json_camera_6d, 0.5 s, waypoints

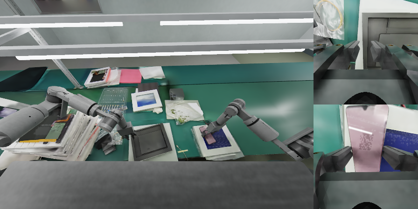R 412 247 833, 0 61 79, 96 -24 18, 67. L -203 257 793, 0 61 79, 96 -22 17, 27. Base. Camera 889, -1 -61 -79
{"right": {"position": [0.412, 0.247, 0.833], "rotation": [-0.294, -0.755, 0.586, 0.956, -0.235, 0.176], "gripper": 0.067}, "left": {"position": [-0.203, 0.257, 0.793], "rotation": [-0.280, -0.760, 0.587, 0.960, -0.223, 0.169], "gripper": 0.027}, "base": [0.000, 0.000, 0.000]}

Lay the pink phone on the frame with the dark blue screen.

{"right": {"position": [0.492, 0.273, 0.855], "rotation": [-0.290, -0.756, 0.587, 0.957, -0.234, 0.172], "gripper": 0.059}, "left": {"position": [-0.203, 0.257, 0.793], "rotation": [-0.278, -0.760, 0.588, 0.961, -0.222, 0.167], "gripper": 0.027}, "base": [0.000, 0.000, -0.001]}
